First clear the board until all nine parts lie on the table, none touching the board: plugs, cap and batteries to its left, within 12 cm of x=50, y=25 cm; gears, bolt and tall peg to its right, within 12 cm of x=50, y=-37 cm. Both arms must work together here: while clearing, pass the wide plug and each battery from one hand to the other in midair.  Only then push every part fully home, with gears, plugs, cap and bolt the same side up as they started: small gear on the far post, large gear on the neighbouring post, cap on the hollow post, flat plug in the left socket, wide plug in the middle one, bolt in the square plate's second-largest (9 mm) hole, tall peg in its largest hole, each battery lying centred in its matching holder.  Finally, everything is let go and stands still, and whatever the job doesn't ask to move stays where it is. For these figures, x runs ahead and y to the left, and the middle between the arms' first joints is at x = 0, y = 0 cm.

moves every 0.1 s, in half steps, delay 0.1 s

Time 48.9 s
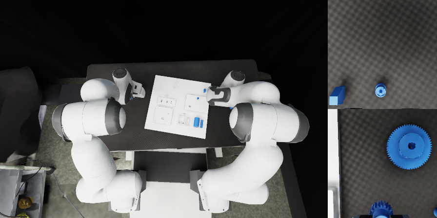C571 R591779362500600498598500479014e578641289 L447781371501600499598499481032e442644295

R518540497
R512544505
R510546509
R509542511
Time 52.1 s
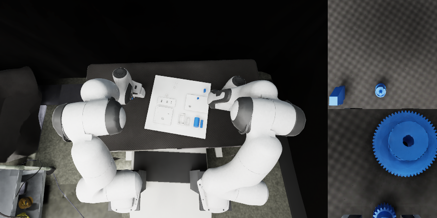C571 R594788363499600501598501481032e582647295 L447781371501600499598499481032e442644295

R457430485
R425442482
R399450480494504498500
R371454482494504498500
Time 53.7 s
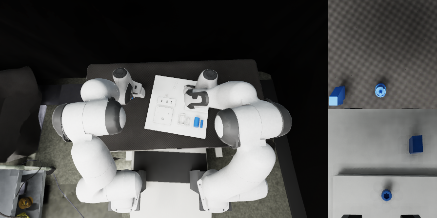C571 R555776365498600500598502481032e566640288 L448781371501600499598499481032e442644295

R505482490
R503490490
R501498490
R500504492
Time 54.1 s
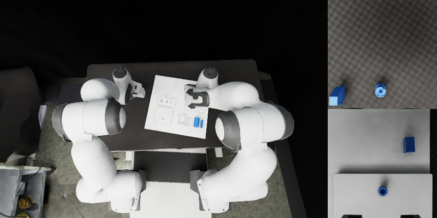C571 R555773365499600500598501481032e566638286 L448781371501600499598499481032e442644295

R500506496
R500504500
R500502504
R500502506
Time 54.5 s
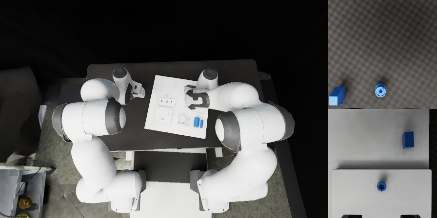C571 R555773363500600499598500481032e566638286 L447781371501600499598499481032e442644295

R500502506
R500502506
R500502506
R500502506
R500502504
R500502504
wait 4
R502526506
R501542510
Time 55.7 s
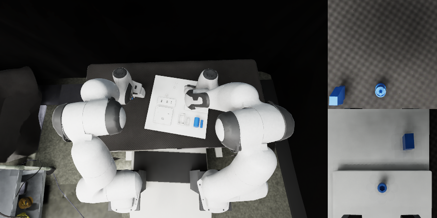C571 R555773364499600500598501481032e566638286 L447781371501600499598499481032e442644295

R501550510
R503554512
R503550514
R501542514
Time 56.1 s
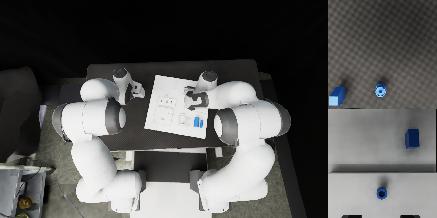C571 R556779364499600500598501480032e566641290 L447781371501600499598499481032e442644295

R501536514
R501530512
R501522510
R499520510
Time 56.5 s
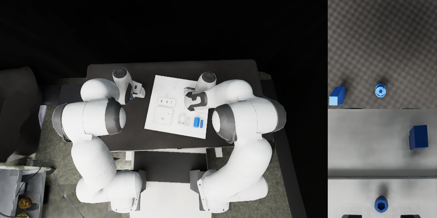C571 R556784365499600500598501480032e566644294 L447781371501600499598499481032e442644295

R499520510
R499522510
R500518508
R500514506
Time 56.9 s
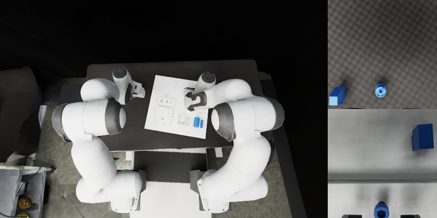C571 R556786366499600500598501480032e566646295 L447781371501600499598499481032e442644295

R500508506
R500504506
R500502506
hold
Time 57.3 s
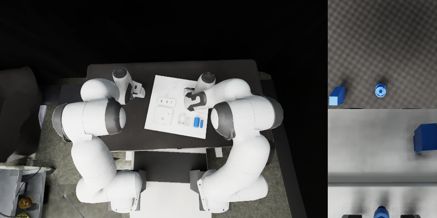C571 R556787366499600500598501480032e566647296 L447781371501600499598499481032e442644295

hold
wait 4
R502500498
hold
R502500498500500500468
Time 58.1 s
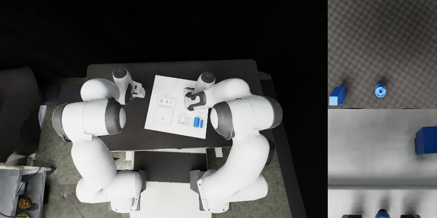C571 R556787367499600500598501481032e565647297 L447781371501600499598499481032e442644295

R502500498500500500468
R502500498500500500482
R502500498500500500489
R500500498500500500489
